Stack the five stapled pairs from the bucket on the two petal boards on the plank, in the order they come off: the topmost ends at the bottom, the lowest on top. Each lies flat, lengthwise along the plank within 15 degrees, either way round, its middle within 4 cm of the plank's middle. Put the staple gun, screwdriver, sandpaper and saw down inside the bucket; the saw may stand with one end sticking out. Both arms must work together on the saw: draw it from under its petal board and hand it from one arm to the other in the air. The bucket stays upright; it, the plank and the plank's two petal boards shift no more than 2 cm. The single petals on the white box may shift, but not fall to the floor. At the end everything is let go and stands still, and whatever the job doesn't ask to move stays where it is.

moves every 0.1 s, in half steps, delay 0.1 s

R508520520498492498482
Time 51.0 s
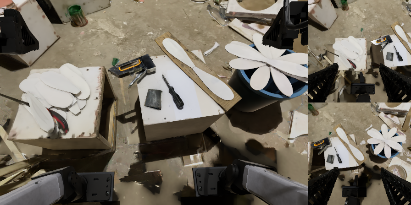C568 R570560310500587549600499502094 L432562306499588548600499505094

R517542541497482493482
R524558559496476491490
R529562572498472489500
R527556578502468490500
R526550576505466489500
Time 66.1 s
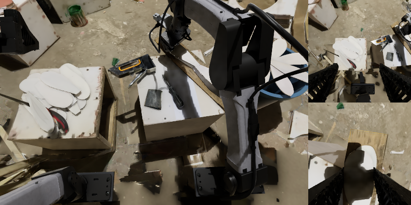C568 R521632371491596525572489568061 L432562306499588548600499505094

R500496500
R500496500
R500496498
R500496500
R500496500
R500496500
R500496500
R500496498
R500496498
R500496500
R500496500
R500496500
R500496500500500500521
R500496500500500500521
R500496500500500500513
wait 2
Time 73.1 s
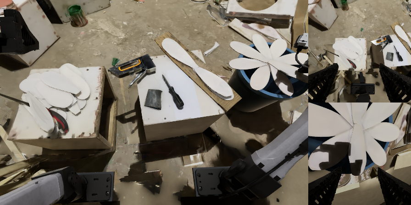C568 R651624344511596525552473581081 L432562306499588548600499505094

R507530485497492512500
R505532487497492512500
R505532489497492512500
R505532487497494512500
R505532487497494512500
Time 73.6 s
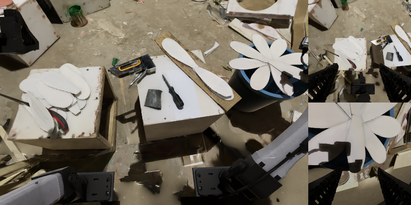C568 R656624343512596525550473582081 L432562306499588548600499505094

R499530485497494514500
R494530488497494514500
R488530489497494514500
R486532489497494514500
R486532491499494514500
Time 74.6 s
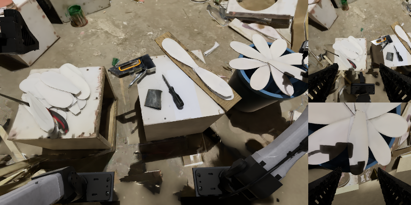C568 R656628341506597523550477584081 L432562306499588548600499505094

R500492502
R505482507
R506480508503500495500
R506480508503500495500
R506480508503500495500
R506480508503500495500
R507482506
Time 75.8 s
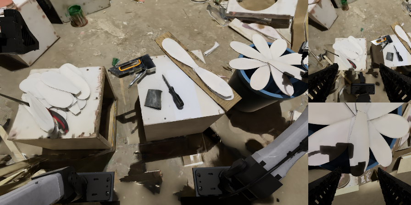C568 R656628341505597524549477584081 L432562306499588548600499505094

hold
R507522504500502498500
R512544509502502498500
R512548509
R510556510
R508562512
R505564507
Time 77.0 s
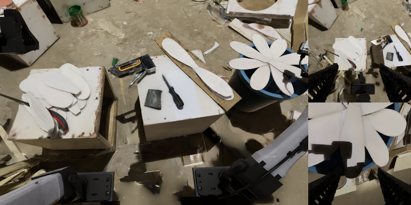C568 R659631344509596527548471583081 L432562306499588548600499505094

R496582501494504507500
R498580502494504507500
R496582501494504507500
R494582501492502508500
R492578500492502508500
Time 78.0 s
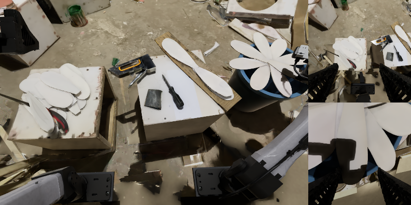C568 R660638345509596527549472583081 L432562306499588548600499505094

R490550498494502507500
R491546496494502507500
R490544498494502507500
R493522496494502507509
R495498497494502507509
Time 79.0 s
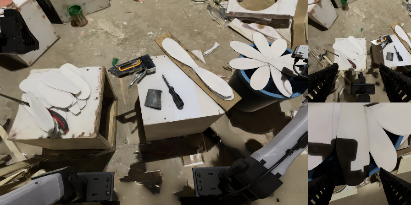C568 R659640344506597525550476583090 L432562306499588548600499505094

R497432487505500495500
R508428502508500492500
R508436500508500492500
R508444500508500494500
R508444502508500494500
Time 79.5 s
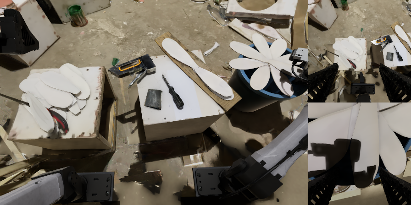C568 R656639341503598522551480584090 L432562306499588548600499505094

R508448502506500493500
R506462499505500495500
R504482499
R503500497
R499512494
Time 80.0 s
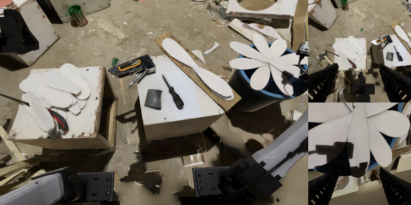C568 R657631342508596526550474583090 L432562306499588548600499505094

R499514494
R499514496
R497514497
R496512499
R496512499
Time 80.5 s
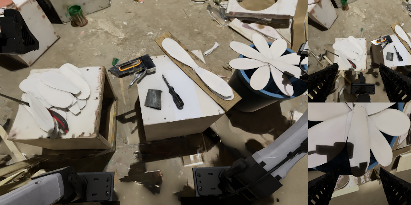C568 R657631341508596525550474582090 L432562306499588548600499505094

R498510500
R498508500
R498508500
R498508500
R498506500
R498506502
R500504502
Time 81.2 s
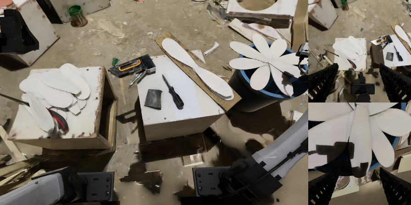C568 R657632341507597525550475583090 L432562306499588548600499505094

R500504502
hold
R506522508502496500500
R511538515502494498500
R511538515502494498500
R513540515
R514530520505498497500
R514518520505498495500
R514518522505498495500
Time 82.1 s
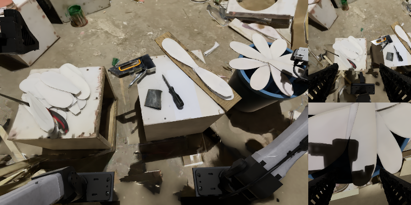C568 R657639342505597524549477584090 L432562306499588548600499505094

R512518521505498497500
R512518521505500497500
R508514518
R506514518
R508512520
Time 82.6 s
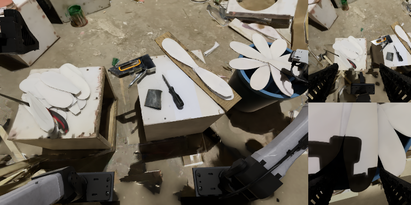C568 R658642343505597524548476584090 L432562306499588548600499505094

R507516522
R504518519
R501514515
R499506512
R498502510
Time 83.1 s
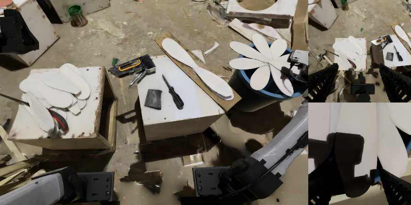C568 R660644344506597525548475584090 L432562306499588548600499505094

R498502510
R498502510
R500502508
R500502508
R499502506
R497502505
R497502503
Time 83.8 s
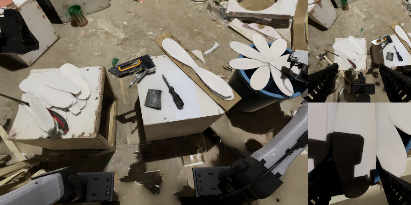C568 R660644345506596526548474584090 L432562306499588548600499505094

R497500503
hold
hold
hold
hold
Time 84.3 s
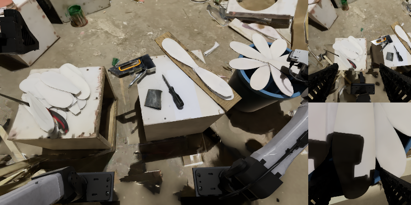C568 R660644345506596526548474584090 L432562306499588548600499505094

hold
R500500500500500500495
R500502500500500500495
R500500500500500500494
R500502500500500500494
R500502498500500500494
R500502498500500500494
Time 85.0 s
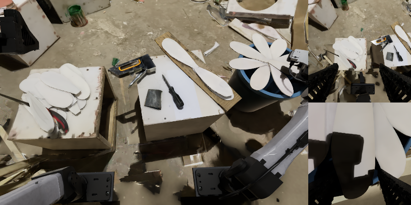C568 R660644346507596526548474584080 L432562306499588548600499505094

R498502498500500500494
R498502498498500500494
R497500497498500500494
R500494500500500500494
R500494500500500500494
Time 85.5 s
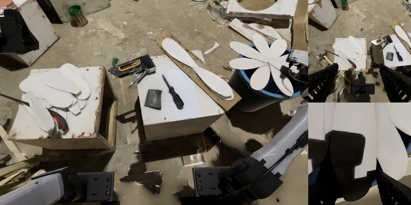C568 R660645345506596526548474584070 L432562306499588548600499505094

R500494500500500500494
R500494498500500500494
R500494500500500500494
R500494500500500500495
R502494500500500498495
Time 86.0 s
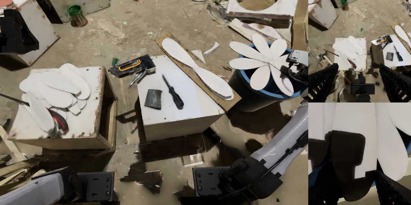C568 R660645345506596526548474584064 L432562306499588548600499505094

R502494500500500498507
R502494500
R502494500
R502494500
R502494500
R502494500
R486466480
R468436460
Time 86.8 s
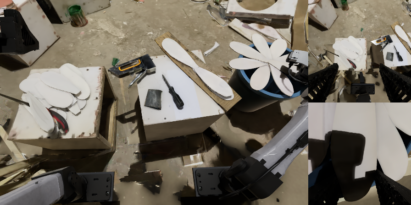C568 R660646345506596526548474584064 L432562306499588548600499505094

R454406440
R463378446508498492500
R470372452511498488500
R466384451510498490500
R451418456508500494500
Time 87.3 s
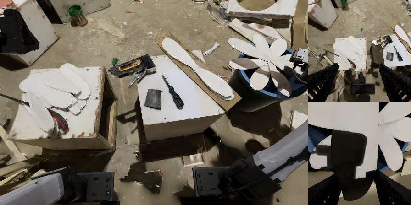C568 R648630334504597524549477584064 L432562306499588548600499505094

R435446461505504497500
R439464472503506497500
R433476487505510497500
R429480498505512495500
R423484495505514495500
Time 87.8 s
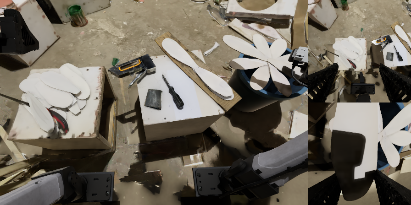C568 R635622327504597524551477583064 L432562306499588548600499505094

R448484496504514493500
R451482497506516493500
R448486496506518491500
R430490490504520493500
R446486494504516493500
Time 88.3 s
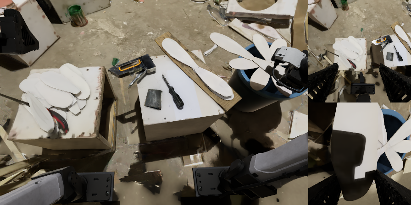C568 R619622326505597524555478580064 L432562306499588548600499505094

R449484497506518493500
R448488494506520493500
R433492487503520495500
R446490494503516495500
R448488494506518493500
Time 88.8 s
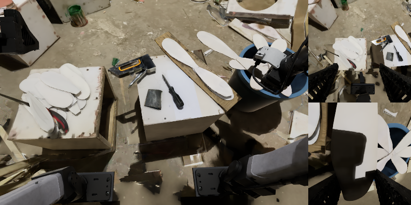C568 R603621325506597523560478577064 L432562306499588548600499505094

R446492492506520493500
R431494486503520495500
R446492494505518495500
R450492495505520495500
R447494490505522495500
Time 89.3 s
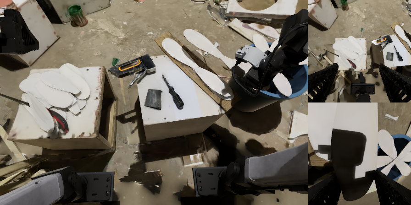C568 R589620324507597523564478574064 L432562306499588548600499505094

R433496489503522495500
R446494492505518495500
R448494492505520495500
R448498486503524495500
R440498484503524495500
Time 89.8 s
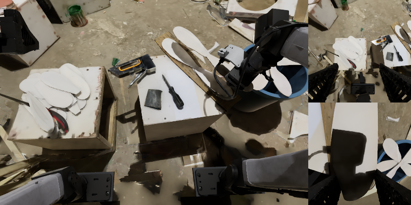C568 R573620323510597522570478568064 L432562306499588548600499505094

R454498485503520495500
R471508485503520495500
R483518484501518494500
R485524486501516494500
R489516493503510495500
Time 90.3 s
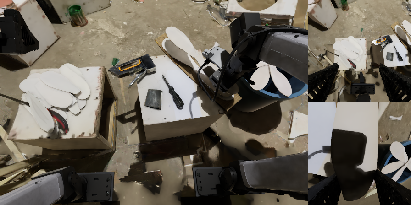C568 R562622320511597520574479564064 L432562306499588548600499505094

R502518502506510493500
R511522505506508493500
R514526503506506493500
R512528503504504493500
R511528505503504495500
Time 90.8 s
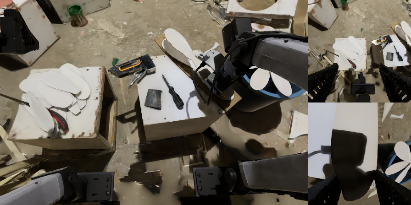C568 R561625320511597521575478562064 L432562306499588548600499505094

R511530505503504495500
R512532503501504494500
R510530500501502494500
R510522502501502494500
R512516503501502494500
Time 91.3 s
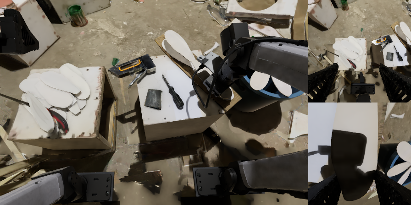C568 R561627320511597522576477561064 L432562306499588548600499505094

R510514502501502494500
R510516500501502494500
R510516500499502494500
R510514500499502494500
R508508502
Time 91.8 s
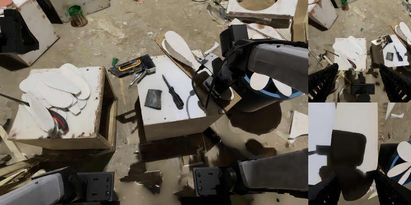C568 R562629321512597522576476561064 L432562306499588548600499505094

R504502501
hold
hold
hold
hold
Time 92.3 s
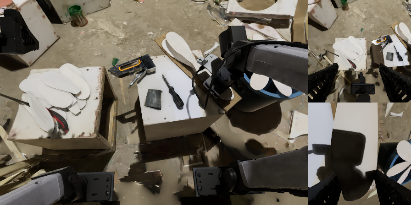C568 R562630321514596522576475560064 L432562306499588548600499505094

R500500498500500502530
R500500498500500500530
R500500498500500500517
hold
hold
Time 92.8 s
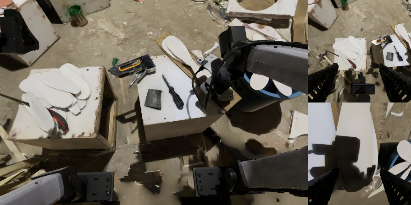C568 R562630321515596522576475560093 L432562306499588548600499505094

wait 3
R501458494
R503418488
R530414494501508504500
R561424502502514509500
R568458497496516509500
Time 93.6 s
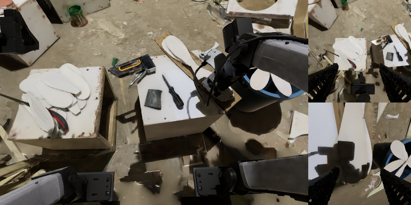C568 R564622322515596525577473558093 L432562306499588548600499505094

R574486490491514512500
R566494497493510515500
R572500506494510517500
R552502506495504515500
R548502507495504515500
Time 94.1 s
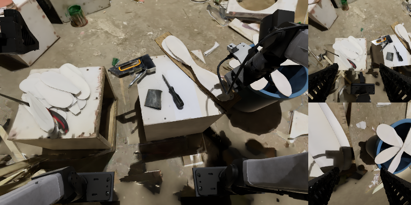C568 R582620322515596522586477545093 L432562306499588548600499505094

R553500510496504518500
R571500514496508518500
R554500508496506516500
R548502505496504516500
R550504505496506518500
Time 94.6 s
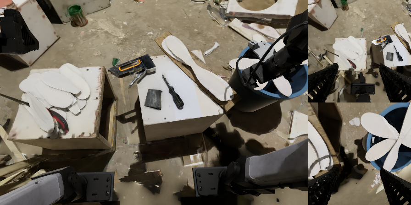C568 R595621324512597520591481537093 L432562306499588548600499505094

R569504512496510520500
R554504506496508518500
R551504503496506518500
R549504503498506520500
R566506509497510522500
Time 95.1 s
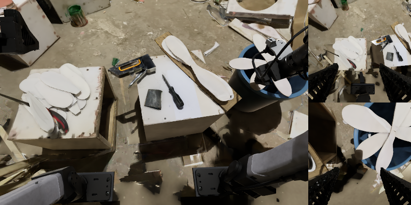C568 R609622326509598518595486528093 L432562306499588548600499505094

R551506501498508518500
R548506498496508520500
R545506500495508521500
R559506509497510522500
R548510498498508520500
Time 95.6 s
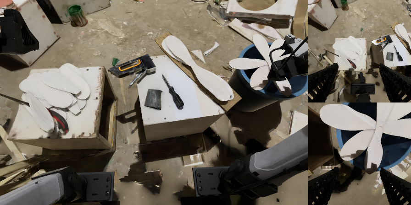C568 R623623329506598518598491519093 L432562306499588548600499505094

R535510491496506520500
R522508493496504520500
R523506499498504520500
R520508494498504518500
R512508491498504518500
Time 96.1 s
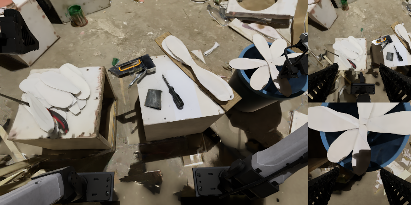C568 R634624331504598517599494511093 L432562306499588548600499505094

R506508491498502518500
R505506495498502518500
R505506495498502516500
R504508493498502516500
R504508491498502518500
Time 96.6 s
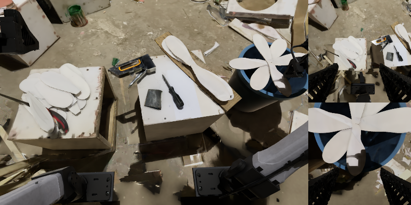C568 R638625331502599517600496509093 L432562306499588548600499505094

R500508492498500516500
R494508490498500516500
R486508489496498516500
R486506491497498514500
R487506493499498514500
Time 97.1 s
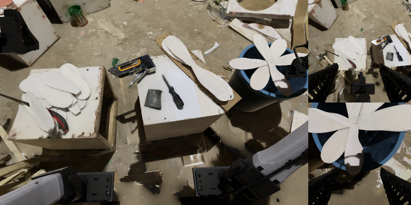C568 R640625331501599516600498507093 L432562306499588548600499505094

R487506493499498512500
R491506494499498512500
R494504492498498508500
R497502497
R496500499
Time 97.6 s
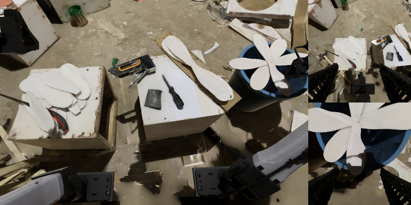C568 R639626330496599516600503508093 L432562306499588548600499505094

hold
hold
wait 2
R491524502500506498500
R485544503500510498500
R485546503500512498500
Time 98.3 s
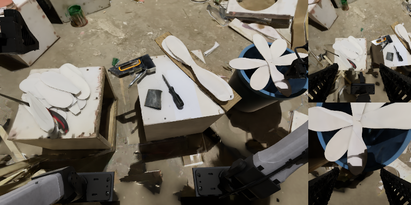C568 R638627329494599515600505508093 L432562306499588548600499505094

R495534513505510495500
R506522526509508490500
R504516526509504490500
R501520521506504493500
R500522518506504493500
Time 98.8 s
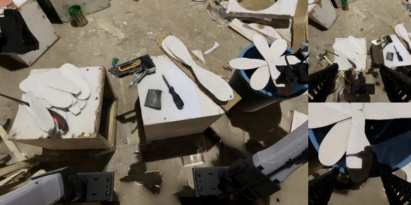C568 R636634328493599514600506504093 L432562306499588548600499505094

R498526516503504495500
R499526514503504497500
R499524514
R499528514
R497530514
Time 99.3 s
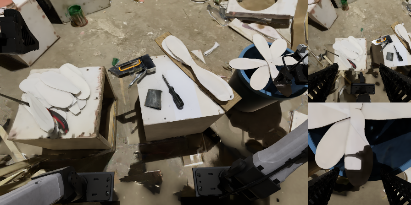C568 R636637329494599515600506504093 L432562306499588548600499505094

R495530513
R493526511
R493520511
R496516509
R496514509
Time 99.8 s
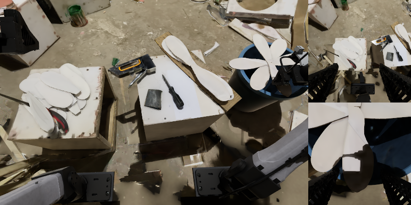C568 R636639330494599515600505504093 L432562306499588548600499505094

R494514509
R496512507
R499506506
R503502503
hold
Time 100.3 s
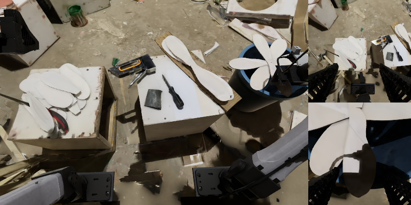C568 R635641331495599516600505503093 L432562306499588548600499505094

hold
hold
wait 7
R500500498500500500495
R500500498500500500495
R500500498500498500494
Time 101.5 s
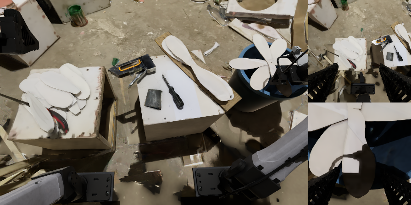C568 R636641331495599516600504502090 L432562306499588548600499505094

R500500500500498498494
R500498500500498498494
R500498500500500498494
R504494501500500498494
R505494503500500498494
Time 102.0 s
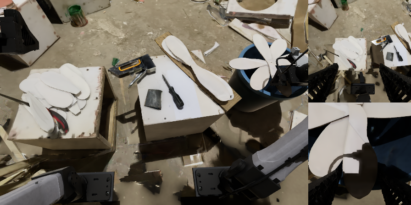C568 R635642331494599515600505502079 L432562306499588548600499505094

R503494503500500498494
R503494503500500498494
R505494503500500498494
R505494503500500498494
R503494503502500498494
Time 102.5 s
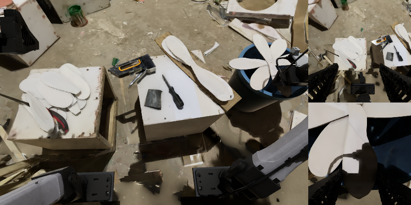C568 R635642331495599515600505502068 L432562306499588548600499505094

R505494505502500498494
R505494505502500498495
R503494505502500498495
R503494503502500498507
R502496502
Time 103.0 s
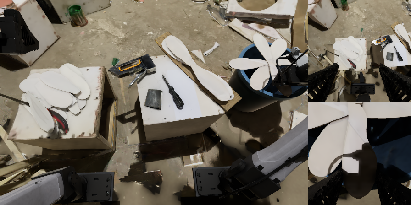C568 R635642331495599515600505502067 L432562306499588548600499505094

R502496502
R502496502
R502496502
R502496502
R500458498
R501422494
R502386492
R496362483
R471366473498496502500
